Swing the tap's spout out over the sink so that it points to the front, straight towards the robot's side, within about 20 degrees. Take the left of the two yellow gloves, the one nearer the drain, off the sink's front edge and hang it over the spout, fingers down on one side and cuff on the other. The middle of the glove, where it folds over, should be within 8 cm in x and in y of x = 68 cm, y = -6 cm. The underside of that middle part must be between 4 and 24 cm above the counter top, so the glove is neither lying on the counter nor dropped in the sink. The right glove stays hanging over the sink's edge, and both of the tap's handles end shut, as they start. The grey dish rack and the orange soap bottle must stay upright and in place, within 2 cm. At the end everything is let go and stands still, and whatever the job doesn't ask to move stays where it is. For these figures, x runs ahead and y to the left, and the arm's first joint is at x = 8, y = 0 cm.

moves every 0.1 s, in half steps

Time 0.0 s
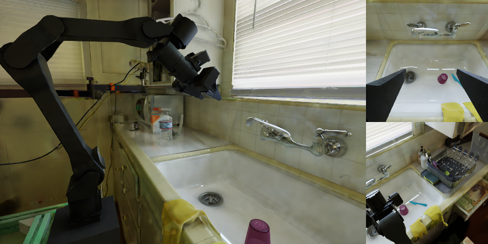C510 R523506386569564534545499410087

R521512519502504499500
R544520540502506499500
R568532562502510496500
R582538571502512496500
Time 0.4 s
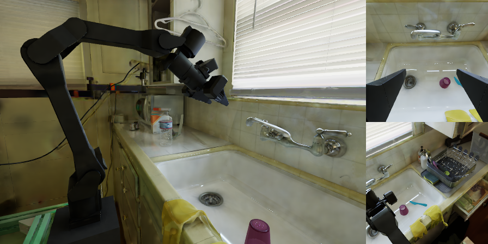C510 R533511395572563531540499409087

R591544580502514496500
R592544581504516495500
R591542580504514495500
R589540576504514495500
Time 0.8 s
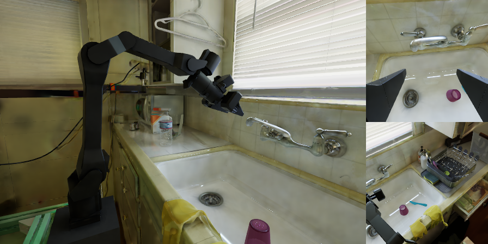C510 R549520409575561525532499405087

R576532563502512496500
R562526554502510496500
R534512529500506497500
R513502511
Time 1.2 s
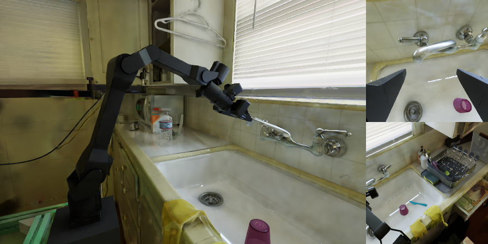C510 R561526419578559520526499403087

hold
hold
hold
R522508509
R543520521
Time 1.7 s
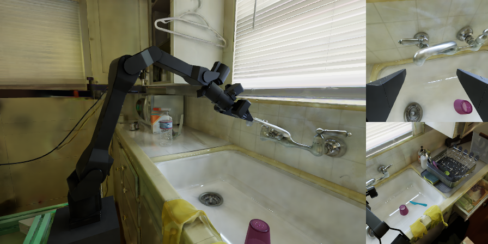C510 R564527420578559520525499403087

R556528526
R559524529
R551516519
R543514511
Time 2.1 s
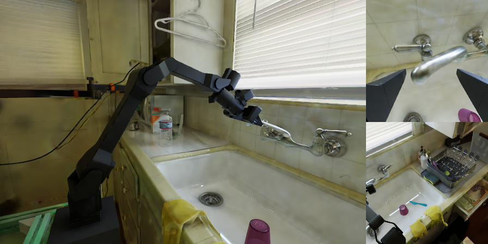C510 R574532425578559520526499403087

R522506493500498500500
R507500480502496499500
R486502458500490500500
R473500443500484500500
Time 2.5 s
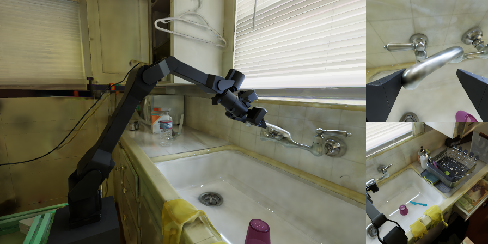C510 R574533420577559524530500405087

R471500430500480500500
R476498423500480500500
R486498421500480500500
R494500418500480500500
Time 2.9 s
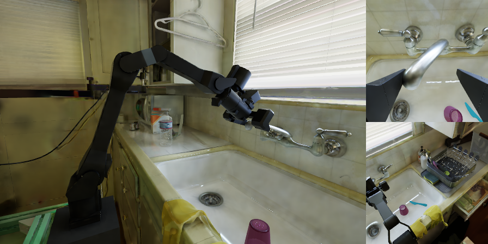C510 R570532404572560535544501410087

R505500419502480499500
R511498420502480499500
R513498433500482500500
R513498441500484500500
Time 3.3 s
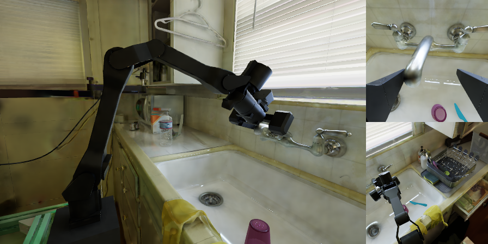C510 R572532389567559545555501416087

R491496457500490500500
R469498465
R453496477
R451494477
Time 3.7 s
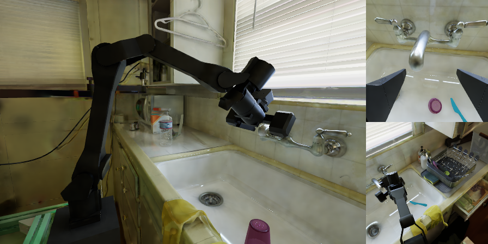C510 R566531382566559547557502418087

R469496485
R491498494
hold
hold
hold
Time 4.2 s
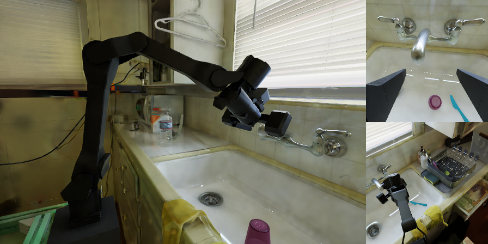C510 R564531381566559547557501418087

R481502487486492501460
R463506473472484503460
R449516451458472506460
R445522439450462507479
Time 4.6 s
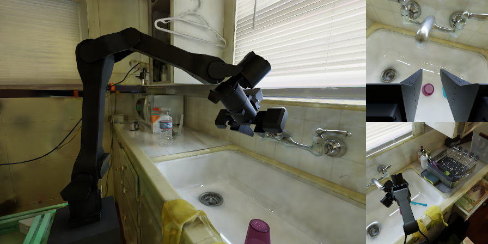C510 R556533375558570542568487428029

R444534424445452513500
R448540419443446514500
R450546412451442514500
R448554412459438515500
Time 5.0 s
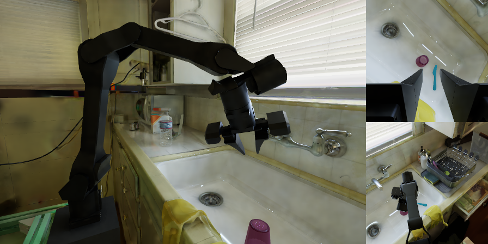C510 R545541358536588532591475466029

R446560410473434517500
R445564409483432520500
R447568415494434519500
R449572424500436517500
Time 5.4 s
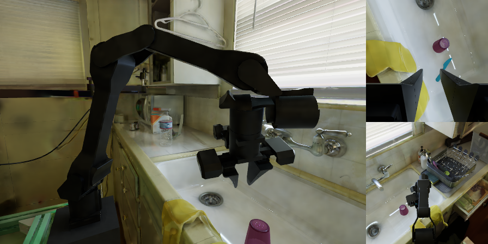C510 R534554340509594534598486513029

R457570442505448514500
R465566459507456510500
R474556482508472507500
R481546491507482502500
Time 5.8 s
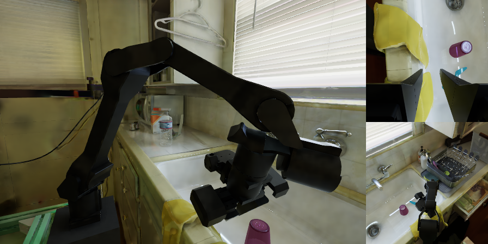C510 R528566333494592539592490538029

R489526498504490502500
R497510500
hold
hold
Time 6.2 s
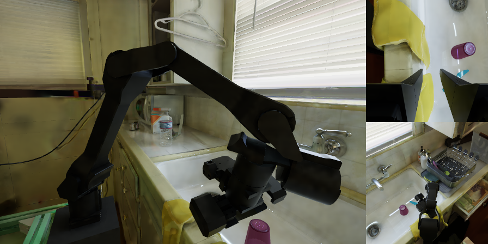C510 R527568333493592540591489541029

hold
R497518502
R495536506
R493542508
R495540506
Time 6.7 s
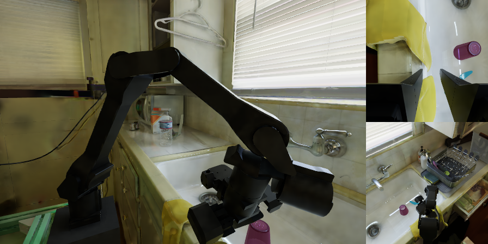C510 R526575334493592539591489541029

R494532509
R494526512
R492514516
R490510520
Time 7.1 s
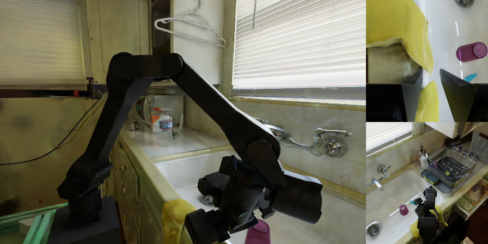C510 R525579337492592540591490541029

R490504520
R490506517
R496502511
hold
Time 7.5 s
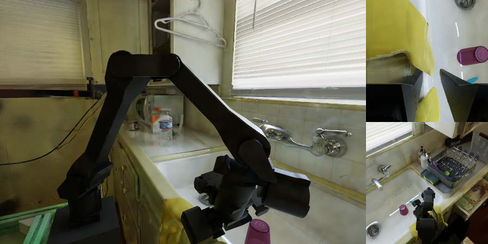C510 R523580340493592539591490541029

hold
hold
hold
R498498501500500500471
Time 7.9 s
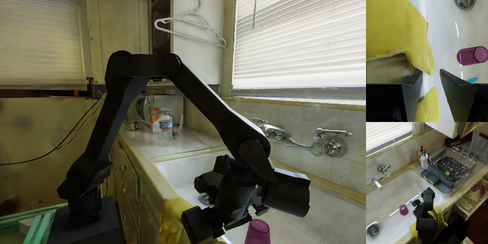C510 R523580340493592539591489541023

R497500502500500500471
R500500503500500500484
hold
R501486502
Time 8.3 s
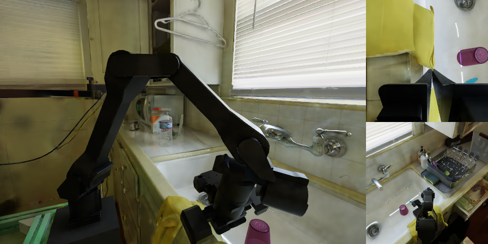C510 R523580340492592540591490541000

R506472501
R510452503
R511442504
R515428507
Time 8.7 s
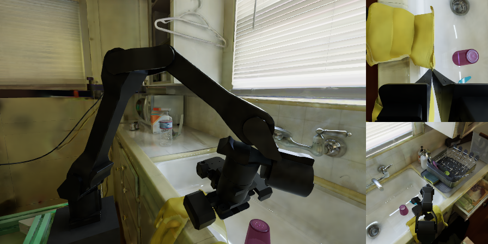C510 R525570341492592540591490541000

R518420507
R522416509
R522420509
R518432507
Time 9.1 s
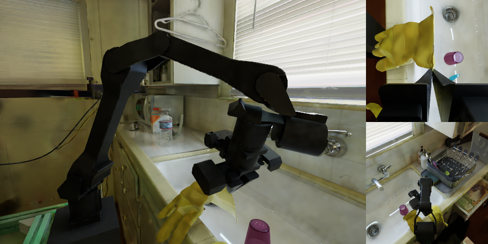C510 R529554342493592539591490541000

R515442507
R508468504
R502490503
R498502501
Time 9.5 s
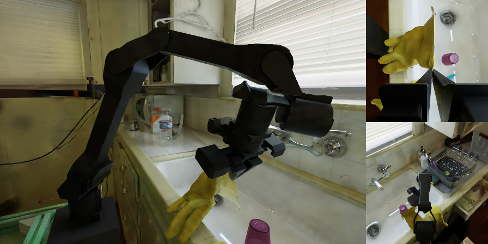C510 R530549343492591540591490541000

hold
hold
hold
R502482513496516498500
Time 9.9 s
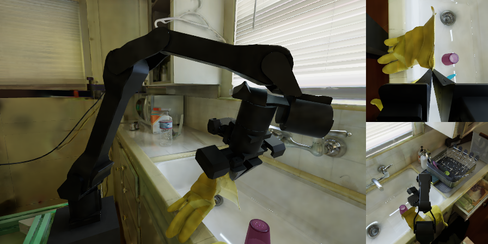C510 R530549343492591540591490541000

R506468525494530495500
R510444544490550490500
R512430553487560489500
R512422563487566489500
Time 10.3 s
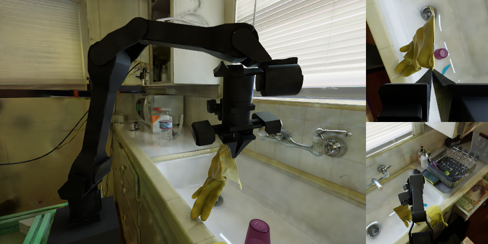C510 R532537353511594532599486508000

R514422562491568487500
R519426566503566488500
R523430568516564488500
R526438573529560489500
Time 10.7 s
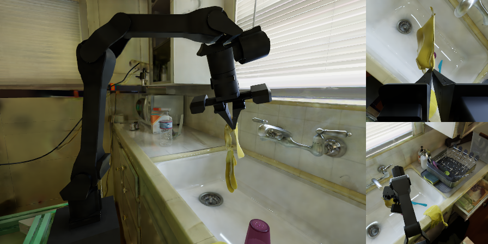C510 R535524364528593525593480468000

R529444576538558487500
R530444575544556485500
R530444575545556487500
R532444573543554488500
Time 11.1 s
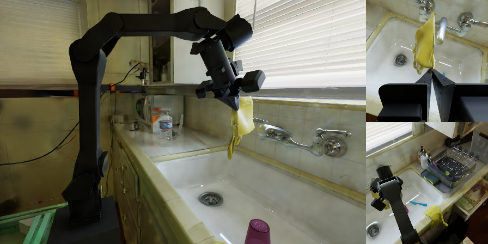C510 R542512381550579534567489427000

R533446572541552488500
R551458562531538487500
R562468554522526489500
R576476539511510492500
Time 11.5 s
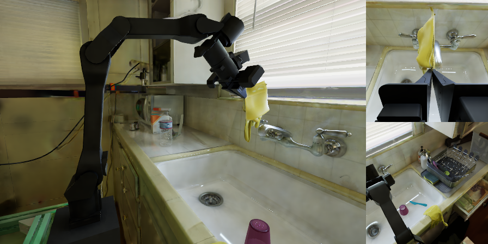C510 R553504393565568534547500412000

R583484531505504494500
R576492509
R564498493
R550508470
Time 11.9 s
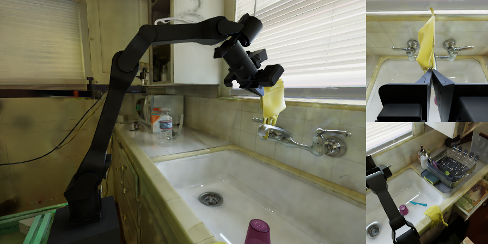C510 R567503394567566534545500411000

R540512463500500503500
R526528468496500508500
R518538477494500512500
R510554490492498516500
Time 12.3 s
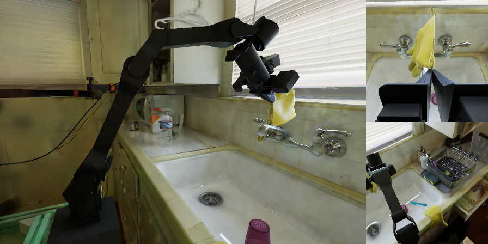C510 R572509389562571532545501411000

R506558495492500516500
R502558496490500517500
R502558496492500516500
R502554496492500516500
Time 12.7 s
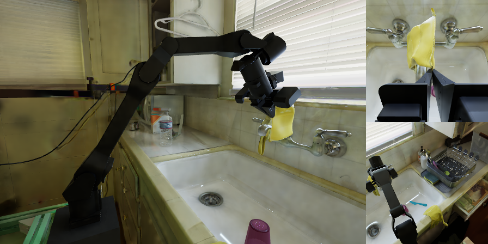C510 R573521388554579529546501411000

R504552492492500513500
R502544496494500512500
R502540496494500509500
R502530496496500508500
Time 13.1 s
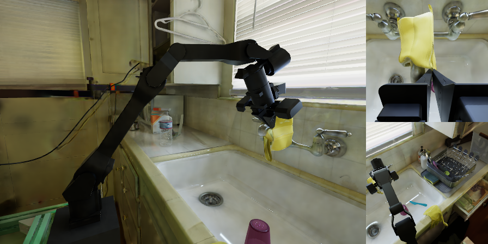C510 R573529387547584525546501411000

R504526495496500508500
R503510498
R502500499
hold
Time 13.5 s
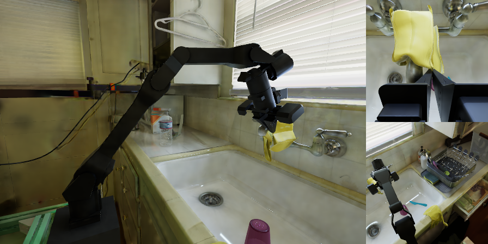C510 R573532387545586524546501411000

hold
hold
hold
R501498492500500500525
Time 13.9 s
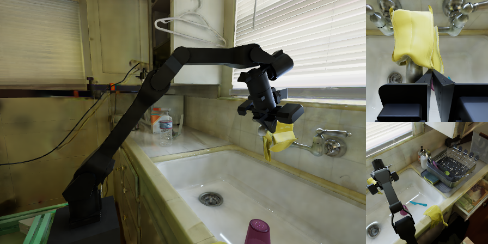C510 R573532387545586524546501411002

R501498487500500500525
R490494480499500498521
R478490477
R461484474503500498500
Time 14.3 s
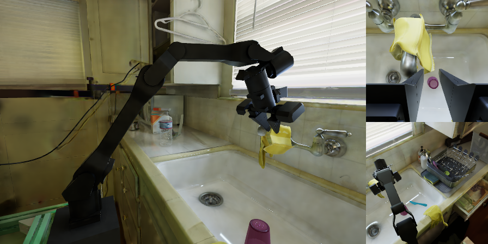C510 R570530382546586524546500411025

R450476470504500495500
R433464463508500487500
R423454460512500479500
R433462467510502480500
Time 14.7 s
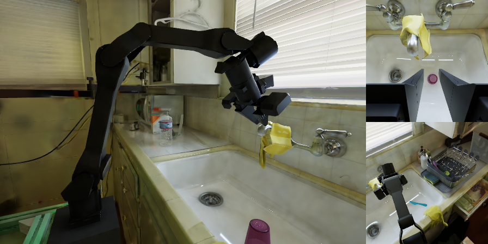C510 R558522375554579528545501411025

R451470477508502484500
R473486490504500492500
R492496496
hold
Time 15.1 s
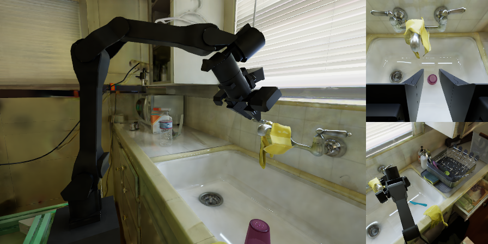C510 R553519373559575530545501411025

hold
hold
hold
hold
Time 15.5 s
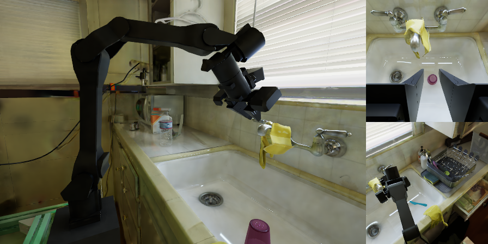C510 R553519373559575530545501411025

hold
hold
hold
hold
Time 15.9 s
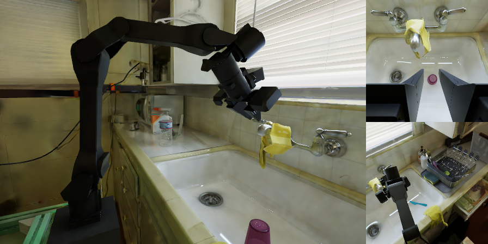C510 R553519373559575530545501411025

hold
hold
hold
hold
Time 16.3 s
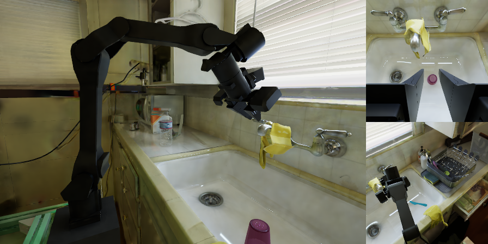C510 R553519373559575530545501411025

done
